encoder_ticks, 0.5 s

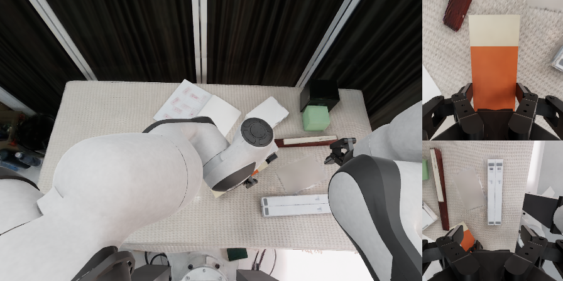R joints 0 -34 -5 -152 -3 116 37, 352 -277 294, -2 0 -100, -99 -11 2, 85. L joints -16 24 -21 -128 17 150 -40, 424 -88 55, 0 0 -100, -83 -56 0, 63. Camera 218 7 845, 37 0 -93, 5 -100 3
2053,1659,1997,323,2018,3372,2464,85,1865,2324,1808,591,2241,3752,1596,63

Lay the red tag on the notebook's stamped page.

2102,1753,2014,341,2038,3459,2416,85,1895,2342,1832,623,2228,3742,1617,23
